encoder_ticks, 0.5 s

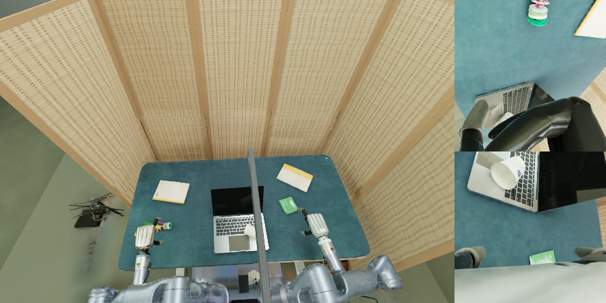R joints 8 -73 2 -92 -92 87 -4, 331 -311 184, 39 59 -70, 84 9 54, 99, tips -15 69 134, -26 160 142, -33 74 91, -46 78 77, -59 77 63. L joints 0 -72 -3 -92 89 94 2, 298 402 195, 42 -53 -73, 90 17 40, 96, tips 8 79 128, 13 166 132, 34 86 85, 42 90 62, 55 91 47. Camera -80 52 1272, 63 0 -78, -3 -100 -2
2134,1214,2076,1001,1003,3042,2001,99,-15,69,134,-26,160,142,-33,74,91,-46,78,77,-59,77,63,2047,1226,2018,996,3065,3114,2069,96,8,79,128,13,166,132,34,86,85,42,90,62,55,91,47

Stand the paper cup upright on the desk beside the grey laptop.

2151,1204,2098,845,1143,2964,1901,99,-15,69,134,-26,160,142,-33,74,91,-46,78,77,-59,77,63,2047,1226,2018,996,3065,3114,2069,96,8,79,128,13,166,132,34,86,85,42,90,62,55,91,47
